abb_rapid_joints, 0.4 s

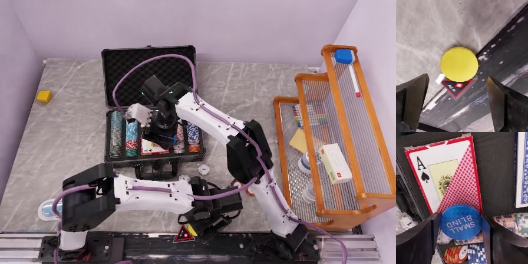R joints 46 135 124 -63 -13 -37, 332 63 79, 2 33 -94, 100 -9 -1, 49. L joints -80 110 76 -47 -5 -25, 63 -42 40, 11 -15 -98, -81 -58 0, 73. Camera -166 1 953, 52 -5 -86, -1 -100 5
T_ROB_R: MoveAbsJ [46.3,135.1,123.7,-63.4,-12.6,-37.3], vmax, fine, tool0;
T_ROB_R: g_MoveTo 49.2;
T_ROB_L: MoveAbsJ [-80.3,109.7,75.6,-46.7,-5.0,-24.5], vmax, fine, tool0;
T_ROB_L: g_MoveTo 73.5;

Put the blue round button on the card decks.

T_ROB_R: MoveAbsJ [46.9,134.2,124.7,-63.3,-13.4,-37.0], vmax, fine, tool0;
T_ROB_R: g_MoveTo 34.5;
T_ROB_L: g_MoveTo 73.0;
